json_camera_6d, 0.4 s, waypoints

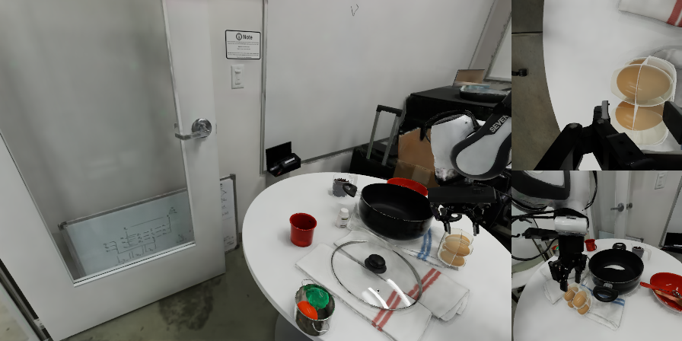R 608 179 733, 29 93 22, -73 7 68, 52. Camera 612, 1 -89 -46
{"arm": {"position": [0.608, 0.179, 0.733], "rotation": [-0.615, 0.355, -0.705, -0.735, 0.068, 0.675], "gripper": 0.052}}

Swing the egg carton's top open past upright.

{"arm": {"position": [0.603, 0.185, 0.751], "rotation": [-0.617, 0.361, -0.699, -0.710, 0.126, 0.693], "gripper": 0.052}}
